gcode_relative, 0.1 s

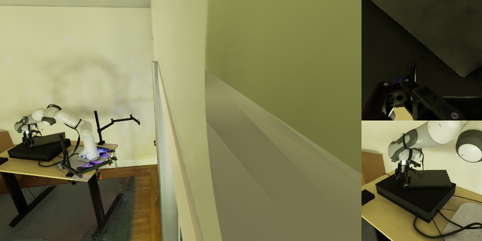R 713 41 18, 9 18 -98, -98 18 -5, 75. Camera -1207 1595 1154, 14 -90 -41, -99 -15 0

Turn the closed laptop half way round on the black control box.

G91 G1 X-5.1 Y-10.4 Z10.5 A-0.2 B0.0 C0.0 S75.4
